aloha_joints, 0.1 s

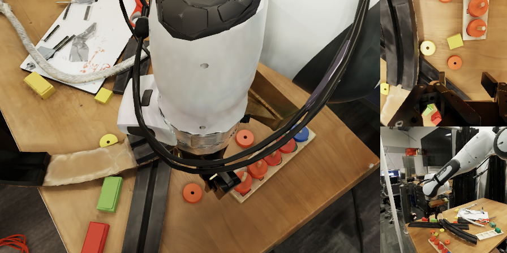R joints 6 29 2 -103 0 131 17, 649 95 117, -1 2 -100, 15 99 2, 58. Camera 778 199 596, -33 -31 -89, -70 71 1
[0.108, 0.505, 0.036, -1.789, -0.001, 2.294, 0.296, 0.70]

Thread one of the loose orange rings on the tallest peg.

[0.122, 0.656, 0.020, -1.718, -0.020, 2.380, 0.325, 0.70]
